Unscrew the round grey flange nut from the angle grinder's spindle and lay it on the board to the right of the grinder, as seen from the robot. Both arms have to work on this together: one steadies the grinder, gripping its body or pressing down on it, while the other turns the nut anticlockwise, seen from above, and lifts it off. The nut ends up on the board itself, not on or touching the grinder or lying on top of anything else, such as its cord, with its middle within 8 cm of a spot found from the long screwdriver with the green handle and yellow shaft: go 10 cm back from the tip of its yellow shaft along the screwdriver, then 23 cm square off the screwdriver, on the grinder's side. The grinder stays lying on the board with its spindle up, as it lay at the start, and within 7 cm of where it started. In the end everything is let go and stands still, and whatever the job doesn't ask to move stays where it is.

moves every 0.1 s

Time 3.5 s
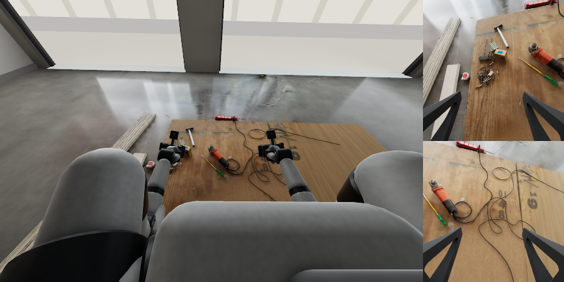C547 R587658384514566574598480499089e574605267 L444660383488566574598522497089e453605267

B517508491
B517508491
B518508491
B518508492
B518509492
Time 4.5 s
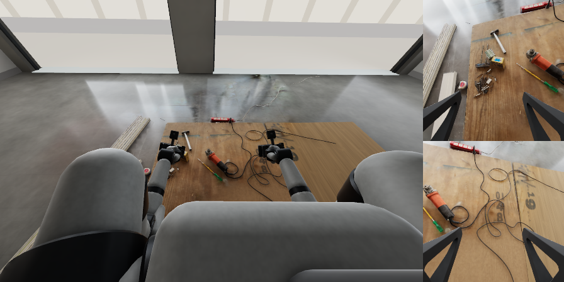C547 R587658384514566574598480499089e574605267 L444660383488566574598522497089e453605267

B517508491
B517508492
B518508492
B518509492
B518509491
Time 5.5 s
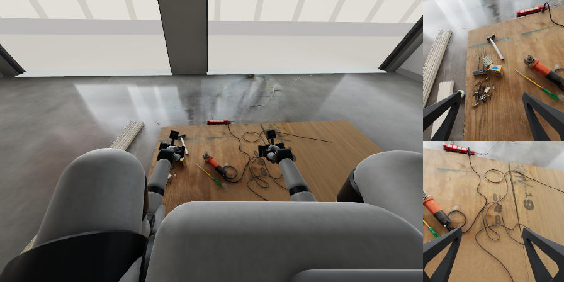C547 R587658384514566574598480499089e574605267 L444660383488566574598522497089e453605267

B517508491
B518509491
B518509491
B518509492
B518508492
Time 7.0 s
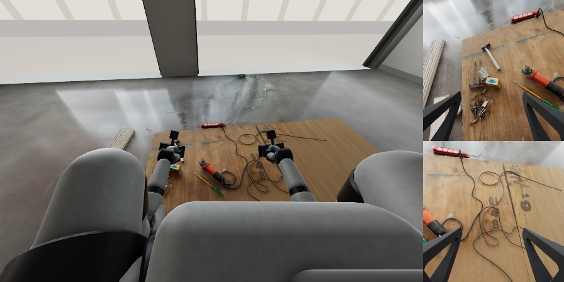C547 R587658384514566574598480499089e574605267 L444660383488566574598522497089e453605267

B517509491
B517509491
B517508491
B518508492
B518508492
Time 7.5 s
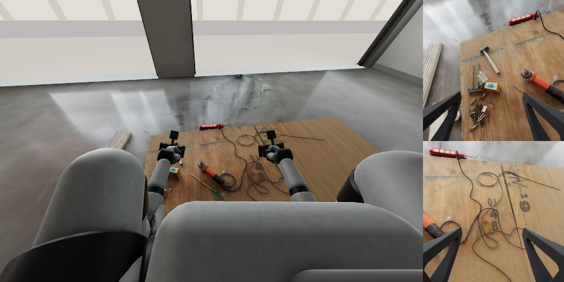C547 R587658384514566574598480499089e574605267 L444660383488566574598522497089e453605267

B518508491
B518509491
B517509491
B517509491
B517509491
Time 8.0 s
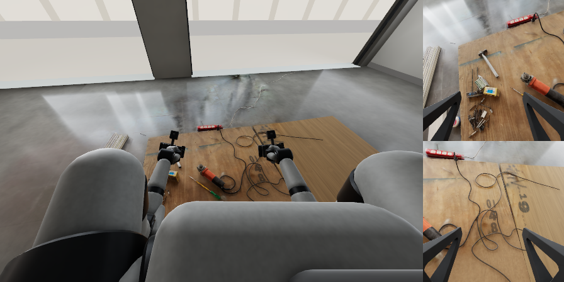C547 R587658384514566574598480499089e574605267 L444660383488566574598522497089e453605267

B517508491
B518508491
B518508492
B518509492
B518509491
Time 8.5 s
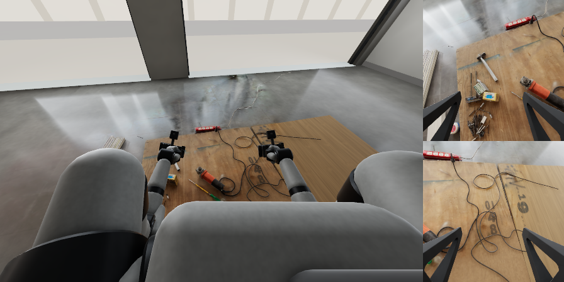C547 R587658384514566574598480499089e574605267 L444660383488566574598522497089e454605267

B517509491
B517509491
B517508491
B517508492
B518508491
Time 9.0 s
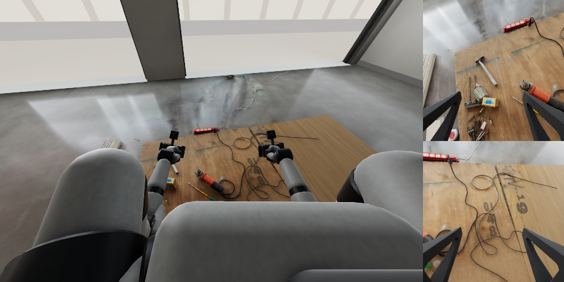C547 R587658384514566574598480499089e574605267 L444660383488566574598522497089e453605267

B518509491
B518509491
B517509491
B517509492
B517508491
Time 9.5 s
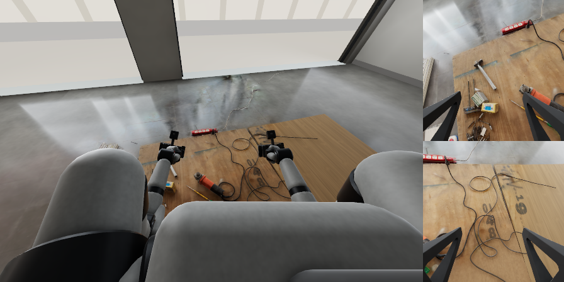C547 R587658384514566574598480499089e574605267 L444660383488566574598522497089e453605267

B517508491
B517508491
B517509491
B517509491
B518509491
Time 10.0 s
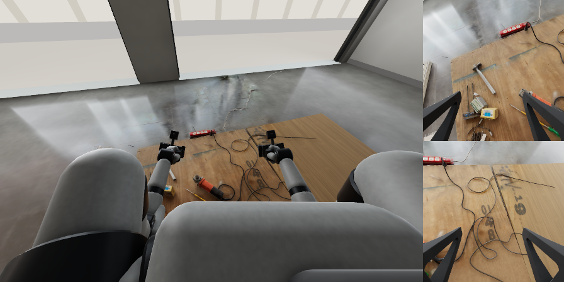C547 R587658384514566574598480499089e574605267 L444660383488566574598522497089e453605267

B518508491
B518508492
B517508492
B517508491
B517508491
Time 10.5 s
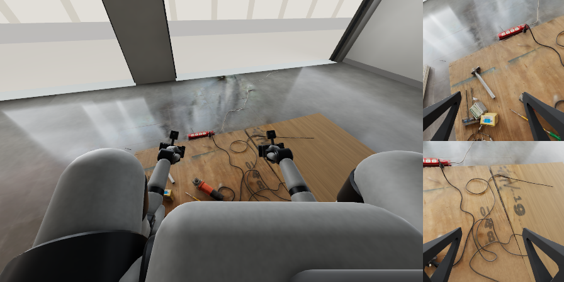C547 R587658384514566574598480499089e574605267 L444660383488566574598522497089e453605267

B518508491
B518508491
B518508491
B518508491
B518508491
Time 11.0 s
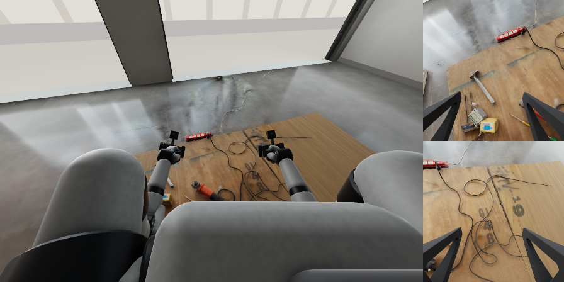C547 R587658384514566574598480499089e574605267 L444660383488566574598522497089e453605267

B518508491
B518507492
B518507492
B518507491
B518507491
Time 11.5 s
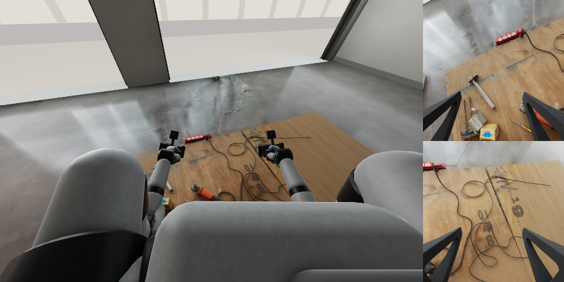C547 R587658384514566574598480499089e574605267 L444660383488566574598522497089e453605267

B518507491
B518507491
B518507491
B518507491
B518506492
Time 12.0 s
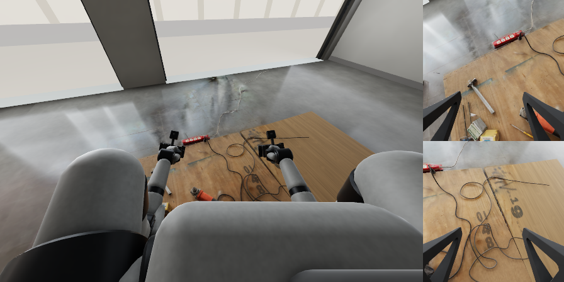C547 R587658384514566574598480499089e574605267 L444660383488566574598522497089e453605267

B518506491
B518506491
B518507491
B518507491
B518507492
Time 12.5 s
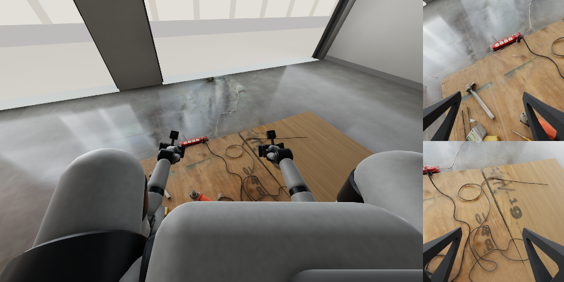C547 R587658384514566574598480499089e574605267 L444660383488566574598522497089e453605267

B518507492
B518507491
B518507491
B518507491
B514505494
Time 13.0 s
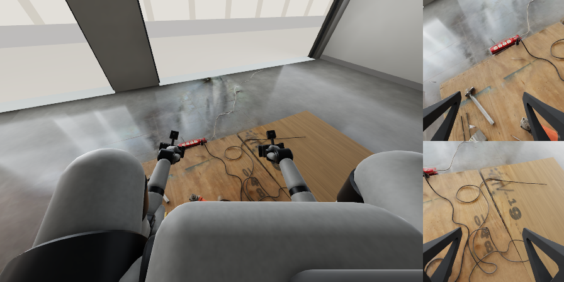C547 R587658384514566574598480499089e574605267 L444660383488566574598522497089e454605266

B509503497
B505501499
hold
hold
hold
R496506496500498500500 L503510497496501500478
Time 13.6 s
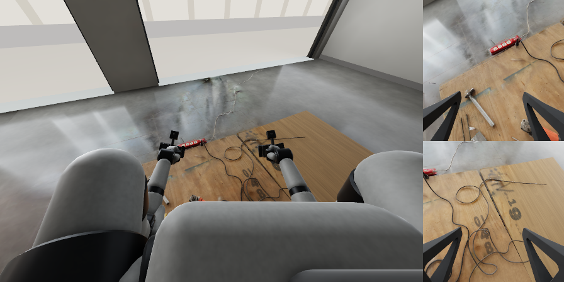C547 R587659384514566573598480499089e574605267 L444661383487567573598522497084e453605267

R493511492499496500500 L506519495493503500478
R488517486498494501500 L511528492489505500490
R485518486499493501500 L514530492488506500500
R487517487499494500500 L512526494490505500500
R488518486499494500500 L512526495490505500500
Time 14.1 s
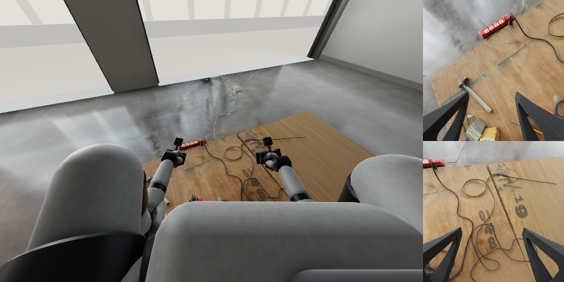C547 R582666378508569572598481507089e575606263 L448674379492578562597520487067e454603271

R486518486499493500500 L512529494488506500500
R487518486498494500500 L512527495489506499500
R487518486498494500500 L512525496490505499500
R487519486499493500500 L513527497490506500500
R488519486499494500500 L515524498491506500500
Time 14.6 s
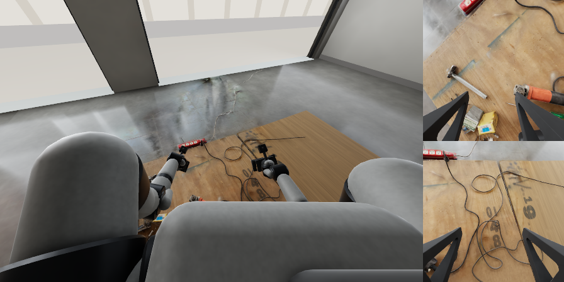C547 R575675371500570571596481519089e577607258 L452693372497591542595516473067e459596285

R488521485498494500500 L515523500491506499500
R487520485498493501500 L513524502490505498500
R488520487499494501500 L516525503491505498500
R486528482497493500500 L522527498493505497500
R488523487498495501500 L516521499495503498500
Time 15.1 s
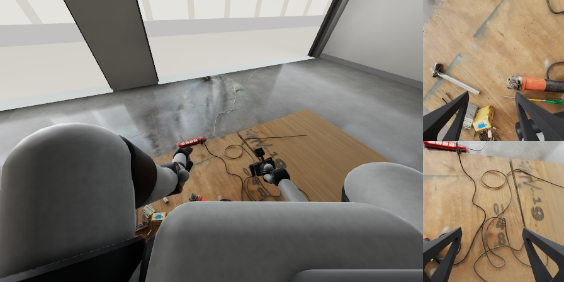C547 R569674365492572569594482530089e580606252 L458695371502596528593509464067e470589296

R488524486498495501500 L503521498494502501500e507521504
R491516491499496501500 L499512502496502501500e506516504
R487522487498494501500 L504517500495501499500
R483528482497492501500 L508519499495503499500
R487523486498495501500 L505515501495502500500
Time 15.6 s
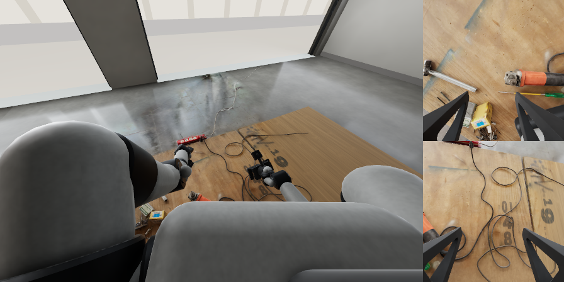C547 R564673359485573567591483539089e583605248 L459693369502598519592506460067e472587297

R496514493 L501509502497501501500
R491516492499496501500 L502513502496502501500
R484523485498493501500 L506518497495504500500
R487520488498494501500 L505517500495502499500
R495515491498498500500 L501511500497501500500
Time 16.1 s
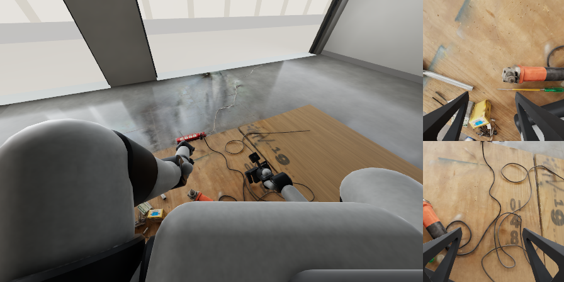C547 R559671354480575564588485545089e586604245 L460691368503599511590502457067e473585299

R491517491498496500500 L501513502496502501500
R484524486498493501500 L503517498496504500500e506523500
R487521489498494501500 L504516500495502500500
R495513494 L505513498496500499500
R491517492499496501500e501520495 L502513500496501500500
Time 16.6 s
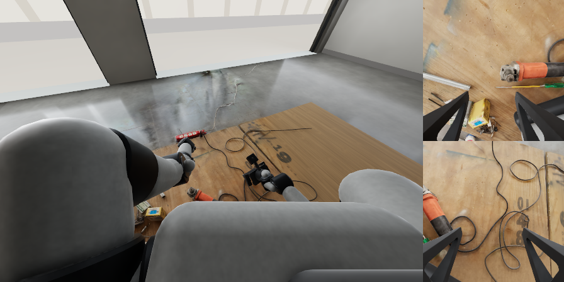C547 R554669350475576560584486552089e589603243 L461688367503600504589499454067e474584300

R484525486498493501500e503522494 L501513502496502501500
R489521488498495500500 L501511502497501501500
R488525486498494500500 L503513501497501500500
R484526486498492500500 L502514501495503500500
R488520490499494500500 L501511501497502500500
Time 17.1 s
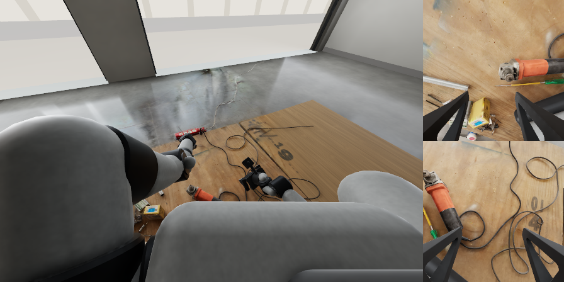C547 R548670343469578554579489561089e591602242 L462683367503600498587496451067e474581302

R488520492499494501500 L501514500496501501500
R484524489499492501500 L502515500495502501500
R487519492500494500500 L503513501496501500500
R487521492500495500500 L502513502497501500500
R483527489499493500500 L501514504497502500500
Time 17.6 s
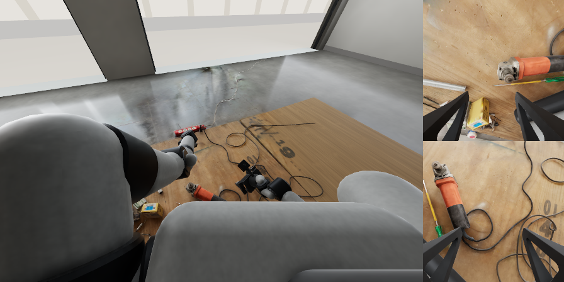C547 R541669338463578550572491569089e593600241 L463679366503600492586493450067e475580303

R488522491498494500500 L500512501497502500500
R490523493498494500500 L500515499496501501500
R487525493499493500500 L500515501496502501500
R488519494500494500500 L500512502
R487522494499494500500 L501514501497501500500
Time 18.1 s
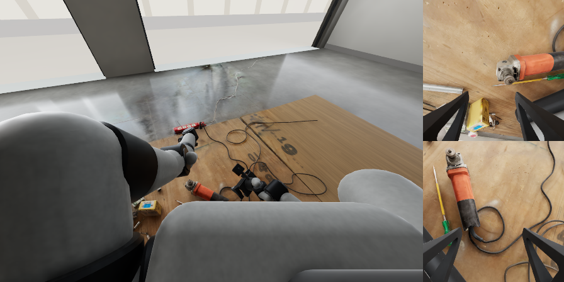C547 R534670333458580543565493576089e594599243 L463676365503599485585490448067e475578303

R484526492499492500500 L502514502497502501500
R488521494499495501500 L501511502
R491524496499495500500 L502517500
R484527494498492500500 L501519500
R486520496499494501500 L501515500
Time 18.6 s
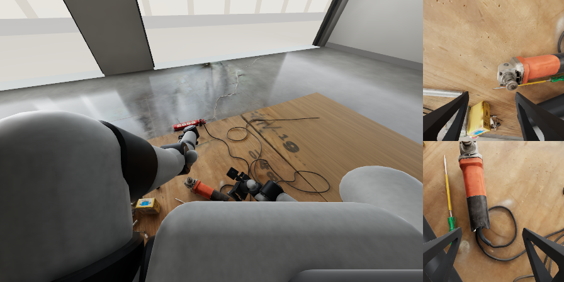C547 R527672328453581535556497583089e594598245 L463673365502599484584489447067e476575305

R487522499500495501500 L501509501503501500500
R490513501501496501500 L501501501505500501500
R485514497499495501500e494508509 L502497500509499501500e486434530
R487503502500496501500e499510508 L503495500507499500500e485434534
R484516502499494501500e494515511 L501487503510503500500e485435529
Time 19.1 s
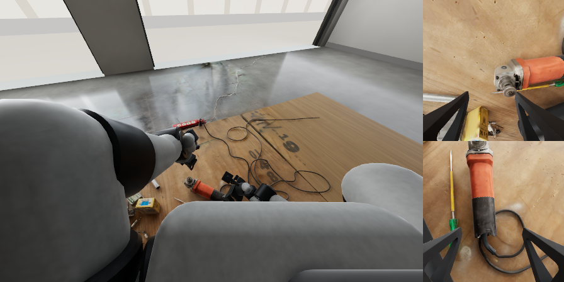C547 R522679327450581530550498587089e590600248 L465677362502599490583493445067e474566309

R482528502499492501500 L496483510514507502500e488450516
R487520501499494501500 L494489507508505502500
R486510505500496501500 L496497497502508501500
R487511510501495501500 L500501489500513500500
R489509505500496501500 L500501487500517500500
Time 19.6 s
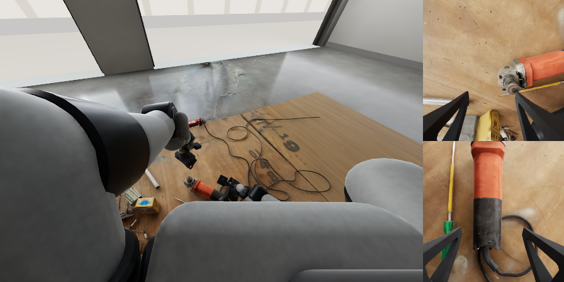C547 R517691327448582524542501591089e584603253 L465674362500600500573500431067e471553313

R493498502 L499498486501518500500
R495490505 L500499482500518500500
R497490505 L501500481500518500500
R499491505 L500498487500511500500
R497490505 L499498490500509500500
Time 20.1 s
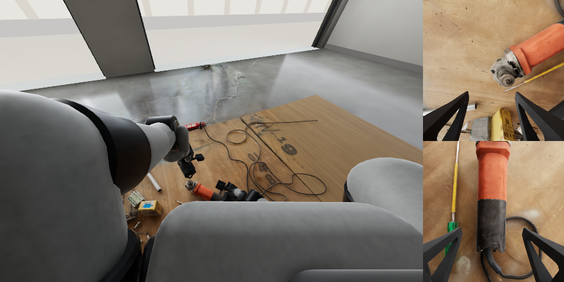C547 R516700327447582523541501591089e578606256 L466686355501600500552499414067e470560311

R498496505 L499500493501511501500
R500502501 L499502492500510501500
R500503499 L499502492500508500500
R499502501 L499502494500508500500
L498502493500508501500
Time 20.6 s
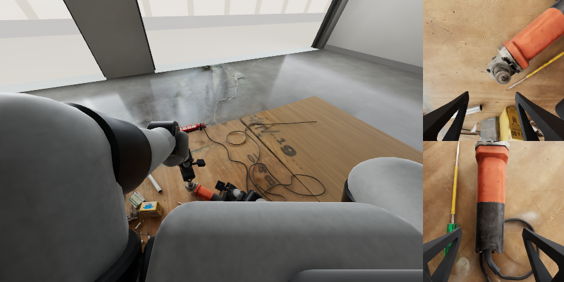C547 R515703328447582523541501591089e575606257 L466691352500600500538500407067e470563310

L499503494500509500500
L499502495500506500500
L498500497
hold
hold
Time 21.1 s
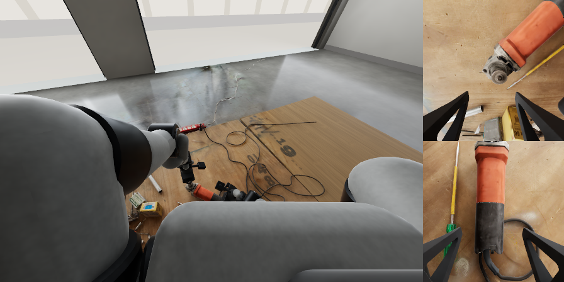C547 R515705328447581523541501591089e574607257 L466693351500600499532499405067e470565310

hold
hold
hold
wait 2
R499503499499500499500 L501501499501506500500
R499506498499501497500 L503503497501511500500
